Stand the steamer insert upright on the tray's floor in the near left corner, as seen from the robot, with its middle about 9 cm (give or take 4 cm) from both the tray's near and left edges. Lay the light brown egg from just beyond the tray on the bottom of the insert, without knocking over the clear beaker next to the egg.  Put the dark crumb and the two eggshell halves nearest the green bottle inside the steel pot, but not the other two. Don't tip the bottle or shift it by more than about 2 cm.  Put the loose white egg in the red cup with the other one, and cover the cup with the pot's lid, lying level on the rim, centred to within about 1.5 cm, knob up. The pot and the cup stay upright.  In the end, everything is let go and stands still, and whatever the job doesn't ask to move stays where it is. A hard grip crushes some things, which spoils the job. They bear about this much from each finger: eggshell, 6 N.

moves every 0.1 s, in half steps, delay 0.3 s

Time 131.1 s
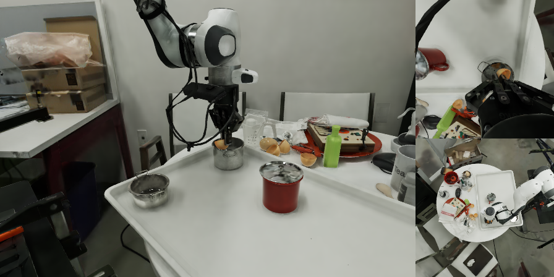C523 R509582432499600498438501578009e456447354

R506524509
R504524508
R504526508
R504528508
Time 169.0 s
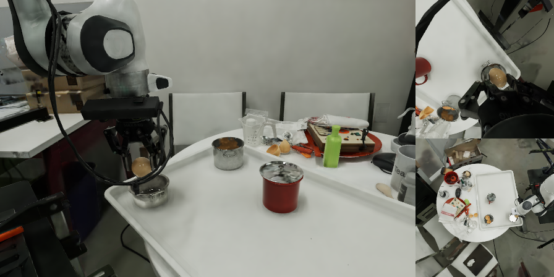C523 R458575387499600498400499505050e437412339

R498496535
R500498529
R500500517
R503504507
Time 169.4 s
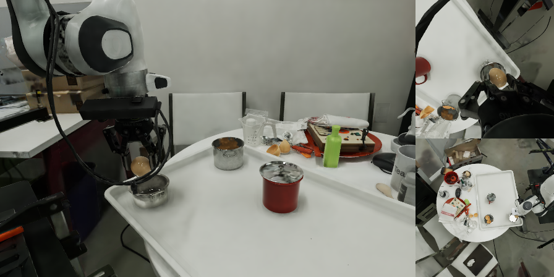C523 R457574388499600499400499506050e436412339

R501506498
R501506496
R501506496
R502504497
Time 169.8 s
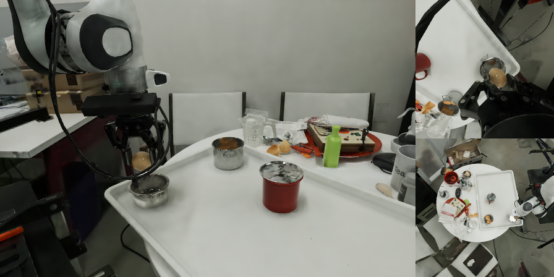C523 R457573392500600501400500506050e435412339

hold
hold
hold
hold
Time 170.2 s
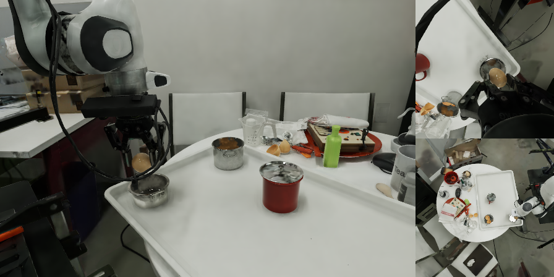C523 R457574391500600500400499506050e435412340

hold
hold
hold
hold
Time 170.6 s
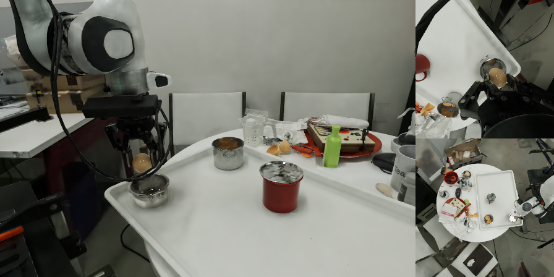C523 R457574391499600500400499506050e436412340

R502516501
R508536503
R509552504
R511562505
R512556508
R509550508
R509542508
R509536508
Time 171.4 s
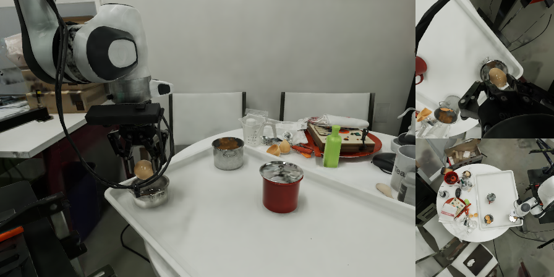C523 R458578390499600498400499507050e437415342

R509530508
R508524506
R508524506
R508524506
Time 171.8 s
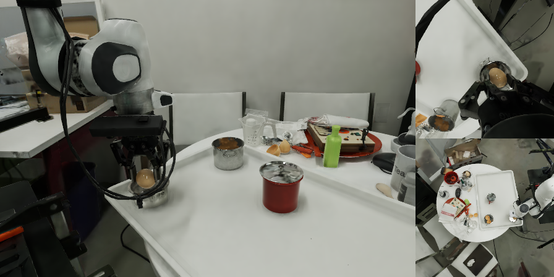C523 R458585391498600498400498507050e439420347

R509526504
R509522504
R508516503
R509510504503498495490
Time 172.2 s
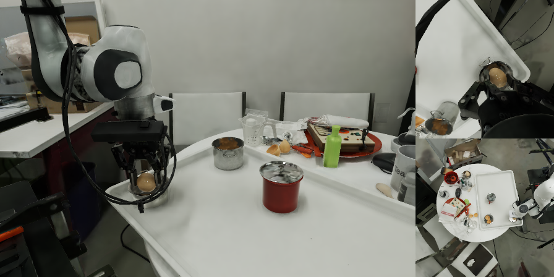C523 R458587391498600498400498507050e440422348

R509506504503498495490
R509504504503498495490
R508504503503498495490
R506504502
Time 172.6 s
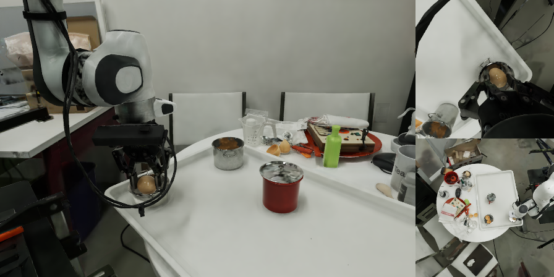C523 R458589391498600498400498507050e441424349

R503504499
hold
hold
hold
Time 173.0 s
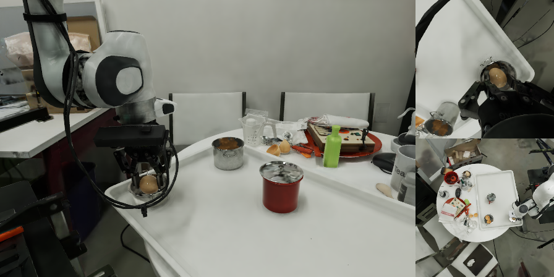C523 R459590392500600499400500507050e440425350

R499498497500500500514
R499498497499500502505
R498498499499500502505
hold
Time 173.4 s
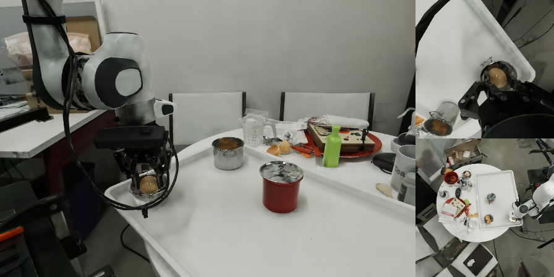C523 R459590392500600500400500506050e440425351

hold
hold
hold
hold
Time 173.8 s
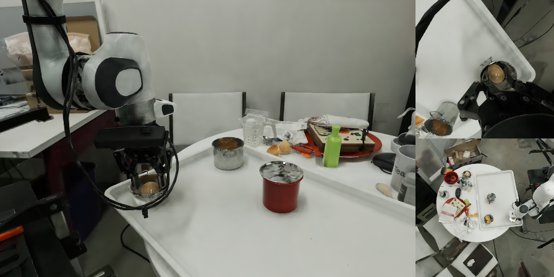C523 R459590392500600500400500506055e440425351

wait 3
R497480501
R499462502
R502442501
R500426500
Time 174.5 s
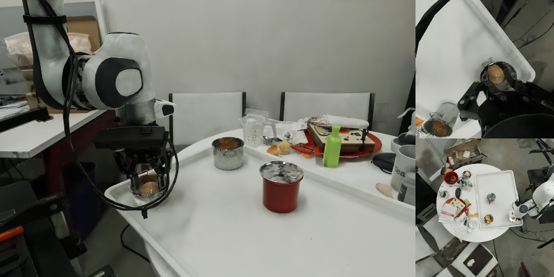C523 R459590391500600499400500507055e440425350

R497412493
R495404489
R492400487
R492400487
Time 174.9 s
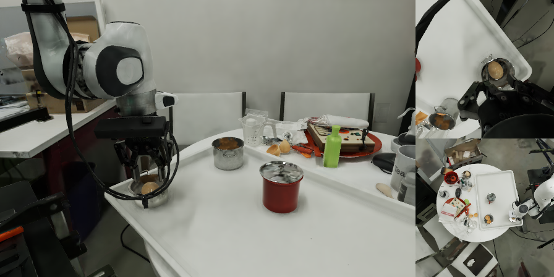C523 R460584393499600499400500507055e439421347

R492426487
R492452487
R492478487
R492494487
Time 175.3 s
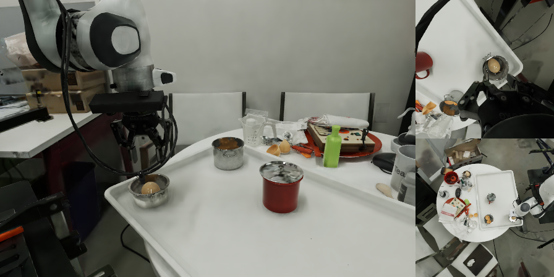C523 R460572393500600499400500506055e436412339

R492500490
R495498494
R497498498
R497496501
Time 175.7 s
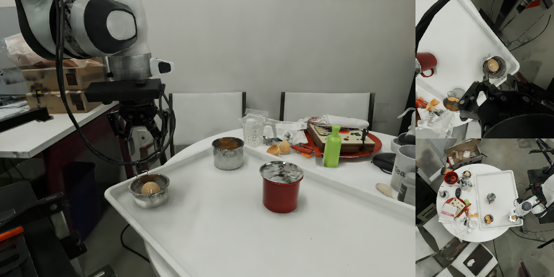C523 R459568392500600499400500506055e434408335

R499496502
R501496503
hold
hold
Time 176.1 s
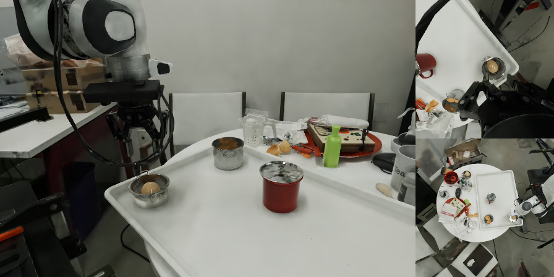C523 R459568391499600498400499506055e434408335

hold
hold
hold
hold
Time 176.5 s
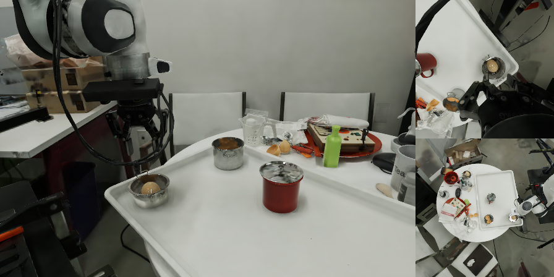C523 R459567391500600499400500506055e434408335

hold
hold
hold
hold
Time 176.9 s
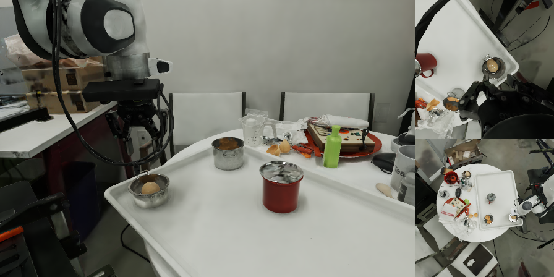C523 R459567391500600499400500506055e434408335

hold
hold
hold
hold
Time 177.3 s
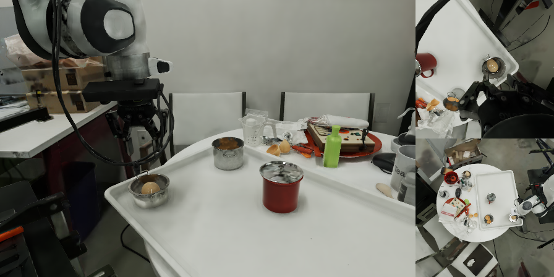C523 R459567392499600499400500506055e434408335

hold
hold
hold
hold
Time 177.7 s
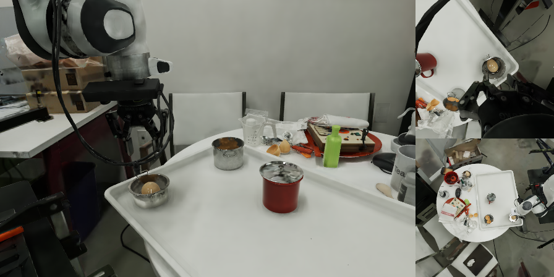C523 R459567392499600499400500506055e434408335

done
